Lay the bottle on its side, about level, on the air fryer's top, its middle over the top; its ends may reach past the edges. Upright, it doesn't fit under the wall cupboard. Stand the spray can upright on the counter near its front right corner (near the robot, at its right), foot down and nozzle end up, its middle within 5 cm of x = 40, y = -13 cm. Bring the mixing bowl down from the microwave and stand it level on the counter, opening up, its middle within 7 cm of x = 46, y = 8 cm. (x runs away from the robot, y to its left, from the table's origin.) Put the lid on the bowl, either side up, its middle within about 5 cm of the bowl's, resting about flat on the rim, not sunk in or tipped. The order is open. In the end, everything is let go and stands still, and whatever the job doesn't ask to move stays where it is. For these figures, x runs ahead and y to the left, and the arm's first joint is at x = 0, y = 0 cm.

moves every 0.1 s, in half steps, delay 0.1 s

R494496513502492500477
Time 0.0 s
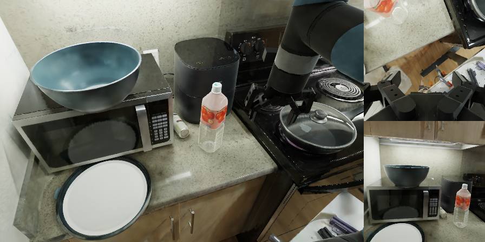C542 R557594354499600504599502488085

R485492528504484501477
R470484558510466504477
R455478586513452504490
R437470619517432505493
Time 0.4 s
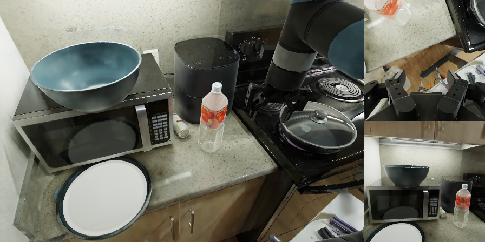C542 R555593357498600505600502495065

R425464646521416506500
R417464658523408506500
R412464662525404506500
R419472647523410506500
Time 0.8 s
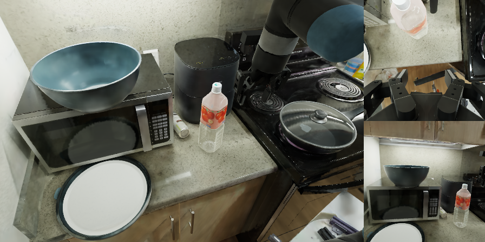C542 R547589373493599512596504527062

R425480631521416506500
R440488601518432503500
R452494579514446502500
R469498552510464502500
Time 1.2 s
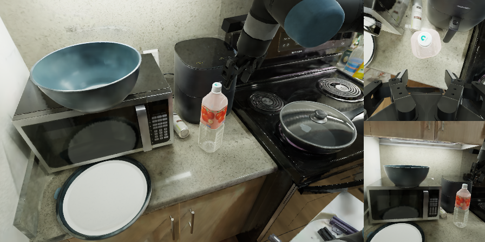C542 R538586389485597518581502558062

R481500531506478501500
R489502516504488501500
R493502507502494500500
R495502503
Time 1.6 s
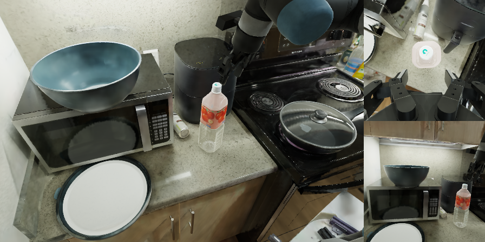C542 R536585394483597519574500567062

hold
hold
hold
hold
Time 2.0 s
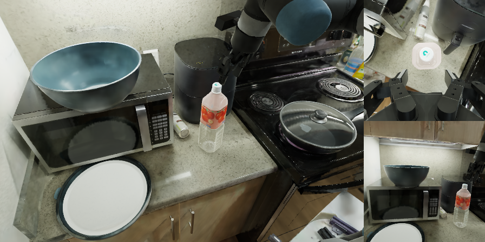C542 R535585395482596519573500568062

hold
R497506504495500495494
R492512511491500492494
R482524521483498483494
R474532532475496478490
R469540537472496473500
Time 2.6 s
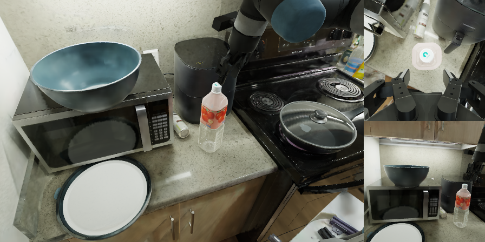C542 R534587396485598516573500569056

R467544539470494473500
R470548533476496476500
R475550526481496481500
R483548519488498488500
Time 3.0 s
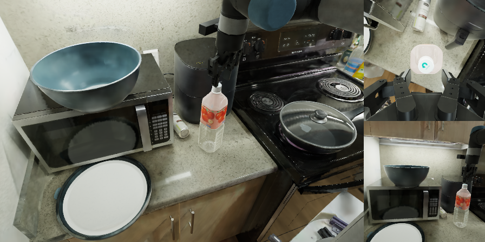C542 R530592401495600505571500570052

R490544512491498492500
R495534507495500495460
R497524504496500497460
R500514502498500498460
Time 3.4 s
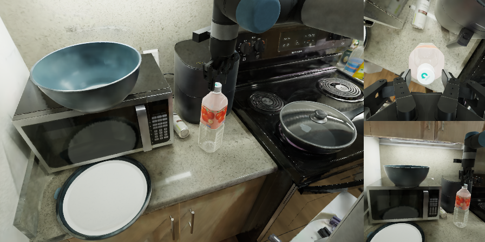C542 R528597402499600500571500571051

R500508500
R500506500500500500464
R500506500500500500472
R502506500500500500472
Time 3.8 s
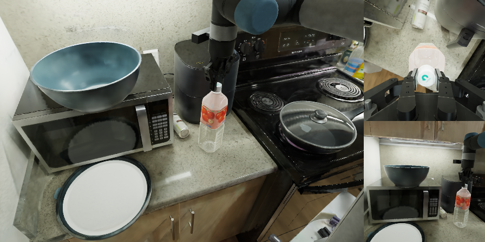C542 R528598403500600500571500571028

R502506498500500500472
R502488498
R503470496
R503458496
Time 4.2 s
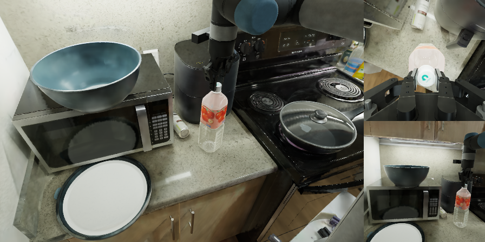C542 R528597403500600501571500571028

R502448498
R502456498
R502466498
R502476498
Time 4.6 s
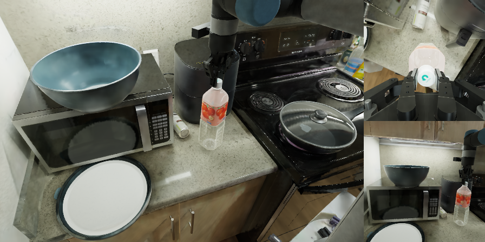C542 R528593403500600500571500571028

R502484498
R502488498
R500494500
hold
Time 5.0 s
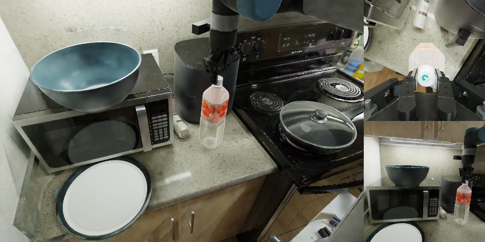C542 R528591403500600500571500571028

hold
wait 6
R500504498
R500504498
R502490490503502505490
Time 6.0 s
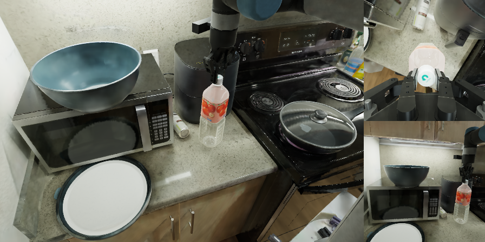C542 R528590403500600501571500571028

R503474482509502508490
R504440464523504518490
R505410448534506526490
R508376430549510537490
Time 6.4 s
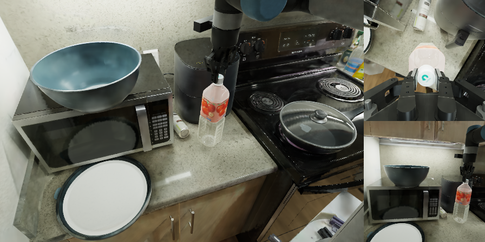C542 R528588401497600504571499570028

R508350416559512546490
R509334408566512552490
R510328406572512557490
R510332417574512557490
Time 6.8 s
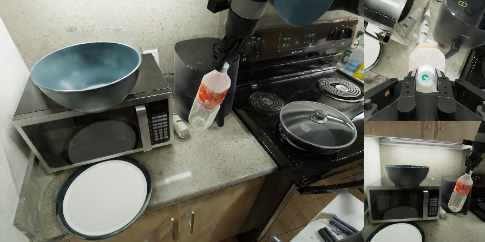C542 R529572392480594527575497566028

R508340426574512557490
R507370457572512553490
R507398483571512550490
R510442522566516544490
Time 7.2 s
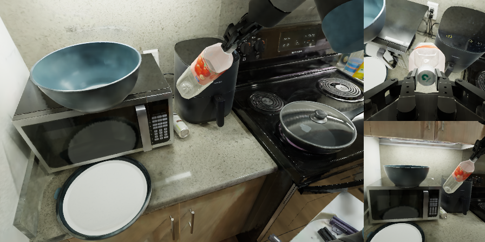C542 R530553384462575555579496561028

R516478551562518541490
R519516578557520534490
R522544597552520531490
R524566608548520528490
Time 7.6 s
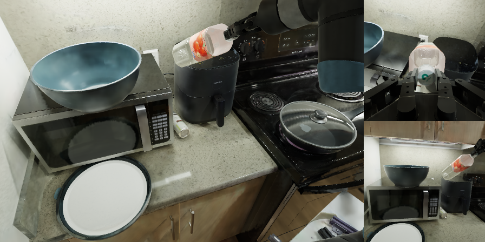C542 R532549389456550574584495554028

R527580614544520526490
R527590616542520525490
R527596618541520523490
R527602618541518523490
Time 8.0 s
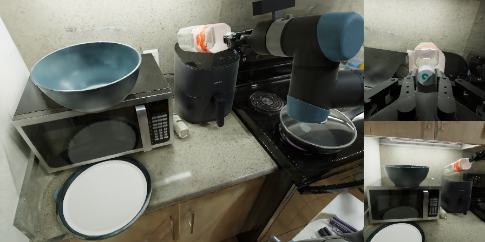C542 R534558403458530586589495545028

R528606620541518523490
R527610616541516523490
R527616614539516523490
R524610597535512520490
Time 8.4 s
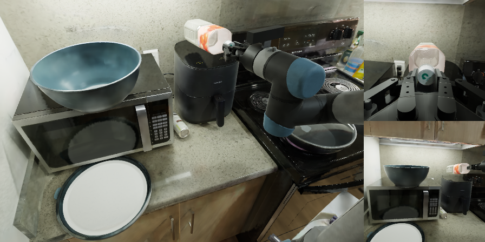C542 R538570418463511592593497538028

R521602583532512517490
R516584560524508514490
R511570540518506511490
R508556526511504506490
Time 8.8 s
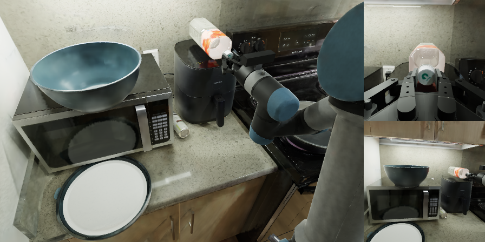C542 R540583428467496594594499533028

R504544515508502503490
R502532511504502503530
R501520506502500500530
R501510506502500500530
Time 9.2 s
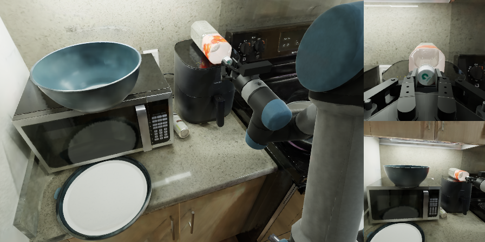C542 R541589430468492595595500532028

R499504504502500500530
R499502504502500500521
R499500504500500500506
hold
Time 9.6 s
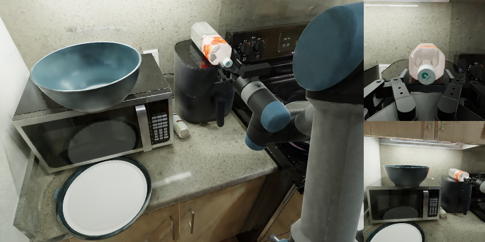C542 R541590431468491595595500532057

hold
hold
hold
hold
hold
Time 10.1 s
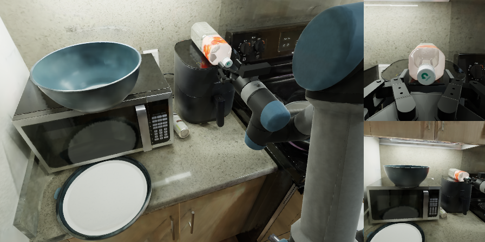C542 R541590431468492595595500532057

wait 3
R507500481
R512502464
R518506440503498496511
R521510422503496492511
R510516427506490479511
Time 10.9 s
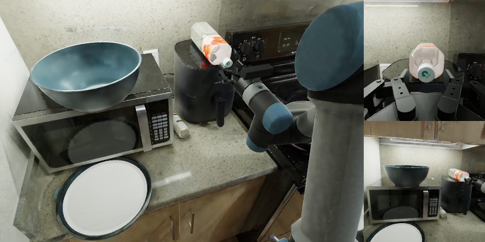C542 R542590428468492594595499532058

R500520437506484466511
R478530452510474443500
R462540463515464425500
R444552472520456408500
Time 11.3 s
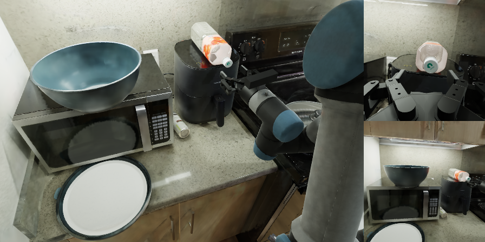C542 R542592420461494592592486538069

R431564478523448398500
R426572481528444395500
R423576485530440395500
R425578485531440400500
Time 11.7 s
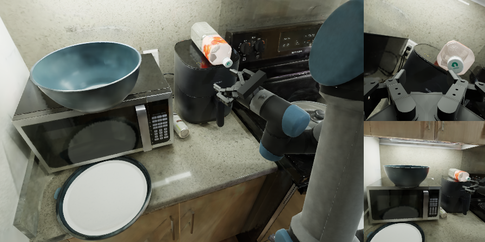C542 R534599417444506582569448551069

R429578488532440404500
R431580488534438408500
R433582489535438411500
R435584489537436415500
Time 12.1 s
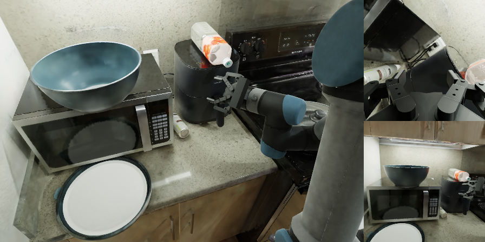C542 R525609416431523568528421555069

R437584489539434415500
R439586488538432417500
R441588488540430418500
R443592488541426416500
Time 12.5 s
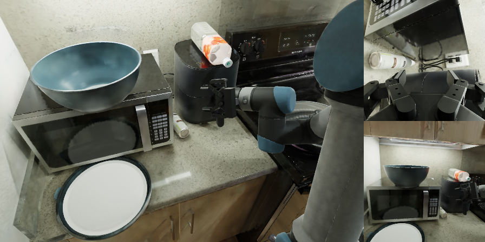C542 R518619415426540554483411543069

R445596489543422414500
R449598489543418412500
R453600490544412410500
R461600493541410412500
